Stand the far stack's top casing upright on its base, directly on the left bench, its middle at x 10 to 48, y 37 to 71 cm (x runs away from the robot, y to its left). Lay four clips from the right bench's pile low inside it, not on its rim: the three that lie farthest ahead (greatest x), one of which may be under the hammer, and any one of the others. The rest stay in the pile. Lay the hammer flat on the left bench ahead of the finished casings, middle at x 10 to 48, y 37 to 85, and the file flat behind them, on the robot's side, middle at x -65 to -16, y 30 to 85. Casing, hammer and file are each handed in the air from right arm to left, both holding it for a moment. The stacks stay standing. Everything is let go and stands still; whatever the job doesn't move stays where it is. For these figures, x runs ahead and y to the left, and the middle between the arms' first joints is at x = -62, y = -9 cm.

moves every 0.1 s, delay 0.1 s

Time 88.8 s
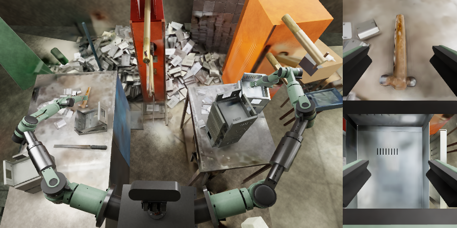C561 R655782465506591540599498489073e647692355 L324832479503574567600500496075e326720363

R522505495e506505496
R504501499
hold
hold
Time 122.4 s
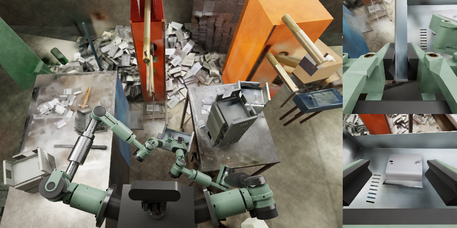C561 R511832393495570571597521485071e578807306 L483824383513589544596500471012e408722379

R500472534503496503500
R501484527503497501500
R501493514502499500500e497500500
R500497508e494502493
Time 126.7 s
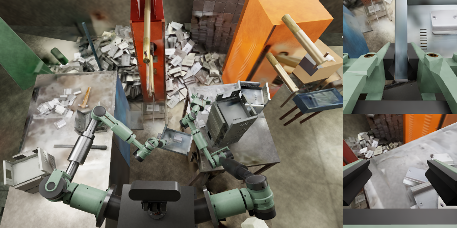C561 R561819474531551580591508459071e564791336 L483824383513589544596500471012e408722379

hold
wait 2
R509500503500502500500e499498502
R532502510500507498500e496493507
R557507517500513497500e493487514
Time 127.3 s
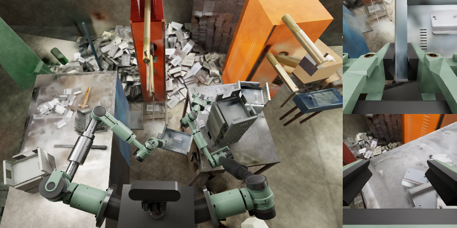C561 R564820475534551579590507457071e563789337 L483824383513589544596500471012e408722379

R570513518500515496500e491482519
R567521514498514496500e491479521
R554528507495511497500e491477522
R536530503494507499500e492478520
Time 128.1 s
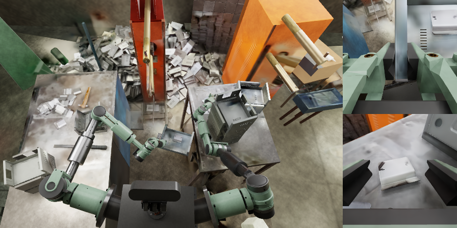C561 R599837480555554564576499435071e558776350 L483824383513589544596500471012e408722379

hold
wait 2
R501502501499501501495
R502504501498501501495
R502504502499500500505
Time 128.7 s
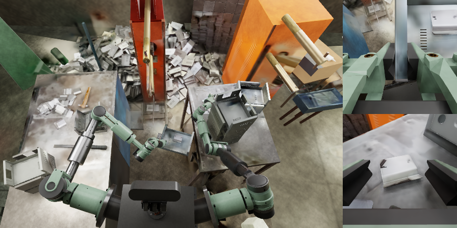C561 R598838480554556563576499435069e558775351 L483824383513589544596500471012e408722379

R503504502500500500508
R502504501500500500508
R501503501
R500507500
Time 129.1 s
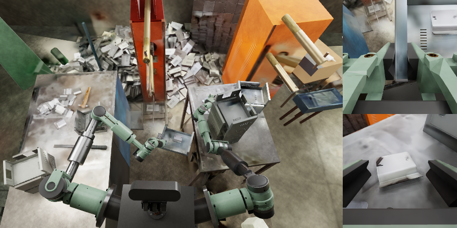C561 R599840480554557562576499435073e559774353 L483824383513589544596500471012e408722379

R500509500
R501509500
R501508501
R500504500499500500495
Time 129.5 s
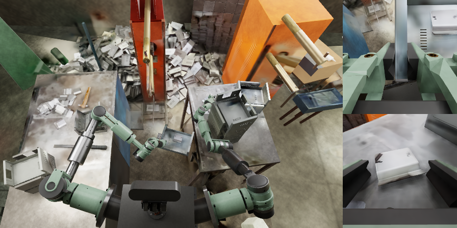C561 R599843481554556563575500434074e560773354 L483824383513589544596500471012e408722379

R500500500499500500495
R500499500500500500495
R500498500500500500494
R500500499500500500494
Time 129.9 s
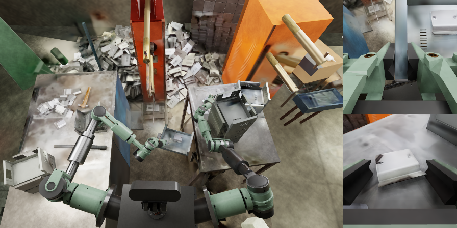C561 R599842481554556563576500435069e561773355 L483824383513589544596500471012e408722379

R500500500500500500495
R501500500500500499494
R501500500500500499494
R500501500499499500495
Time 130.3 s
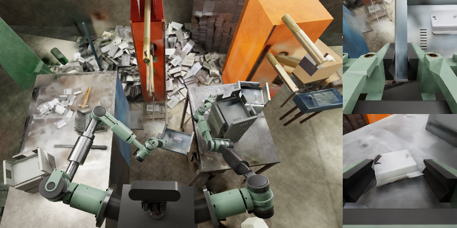C561 R600842481555555563575500434064e561773355 L483824383513589544596500471012e408722379

R500501500499500500495
R499493500500501500507
R498485501e499505495
R497478501e497506494
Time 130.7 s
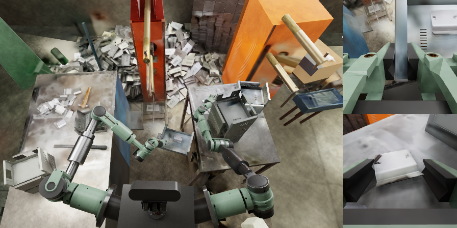C561 R599841481555556562576498435064e560772355 L483824383513589544596500471012e408722379

R496474502
R498484501
R499496500
hold
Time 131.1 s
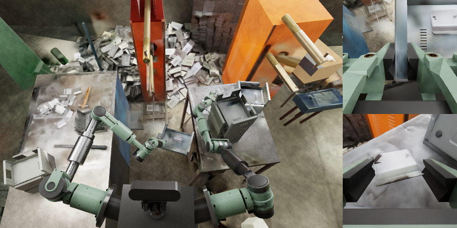C561 R599833482555556562576499435063e559773353 L483824383513589544596500471012e408722379

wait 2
R500496500500499499500e500503498
R499486500500497497500e502508494
R494475498500495495500e503514489
R484468495499492494500e504518485
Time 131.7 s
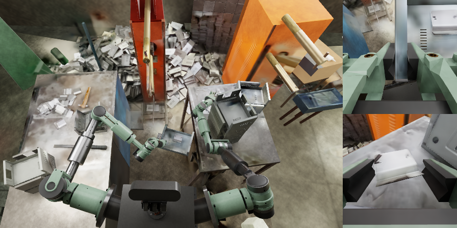C561 R599829482555555563577496437063e559776351 L483824383513589544596500471012e408722379

R469468491498488494500e505520482
R454471487497485495500e506521480
R444476482496482496500e506520480
R441481480496481497500e506518481
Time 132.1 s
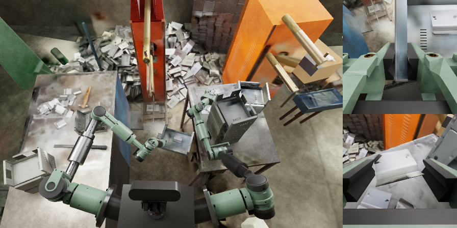C561 R584815478547553571587486453063e561783344 L483824383513589544596500471012e408722379

R449489480497484499500e505514484
R467495486498490499500e503509490
R487499494499496500500e501503496
R498500499
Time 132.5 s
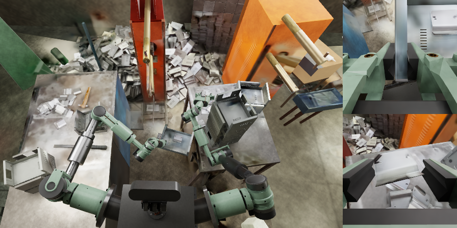C561 R566811472533555577594482472063e563788339 L483824383513589544596500471012e408722379

hold
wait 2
R497500496e501502498
R487500486500497498500e503507492
R473501471499493497500e507513484
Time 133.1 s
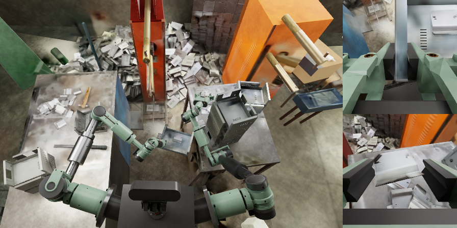C561 R565810470533555577595482473063e563790337 L483824383513589544596500471012e408722379

R460505455497490497500e511518477
R449509439496487497500e513521472
R442514423494484498500e515523466
R440519409492482499500e517522464
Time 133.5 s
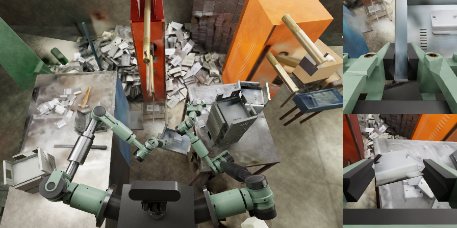C561 R546812450522557579597477490063e567797327 L483824383513589544596500471012e408722379

R443520399491481499500e518520463
R450520395490480500500e517517463
R459517398489481501500e516514466
R470514409490483500500e513510472
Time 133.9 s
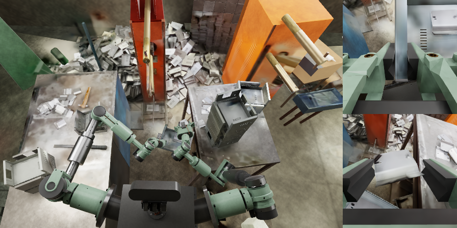C561 R521820409500568574595478520063e574805312 L483824383513589544596500471012e408722379

R481509429492486500500e510507478
R490505458495492501500e506504486
R497502484498498501500e502502495
R500501497
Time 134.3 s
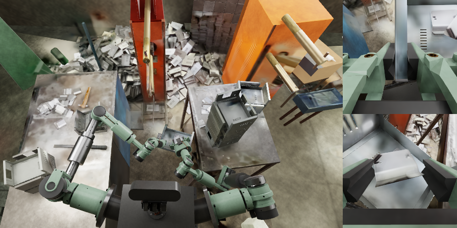C561 R513823384488575566591481538063e578808304 L483824383513589544596500471012e408722379

hold
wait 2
R497505499499501501500
R494510499498502503500
R493513499498503504500e504501499
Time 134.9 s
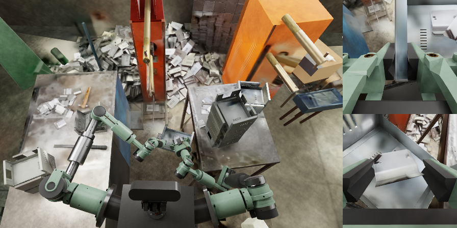C561 R513825383488575565591482537063e578808303 L483824383513589544596500471012e408722379

R493513498498503504500e504501499
R493512499498502504500
R492512499499502504500
R493513498498503504500
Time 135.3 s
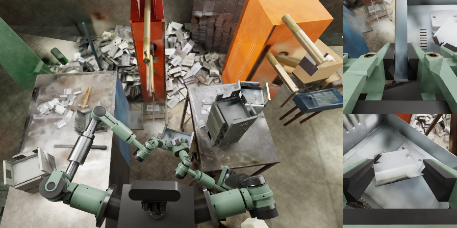C561 R509830383485576564594490534063e578808302 L483824383513589544596500471012e408722379

R493513498498503504500
R496507499499501502514
R499502500500500500513
R500500500500500500511e497500496
